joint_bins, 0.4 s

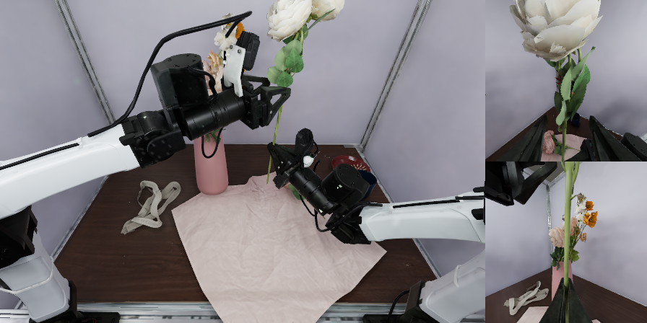R joints 51 85 40 64 9 -3, 299 -74 330, 71 63 32, 66 -75 0, 4. L joints -60 99 104 1 -4 0, 276 -61 491, 55 -83 11, -83 -56 0, 57. Camera -157 0 667, 77 0 -64, 0 -100 1

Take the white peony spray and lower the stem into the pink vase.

128 128 128 128 128 128 0 128 139 141 126 128 129 157
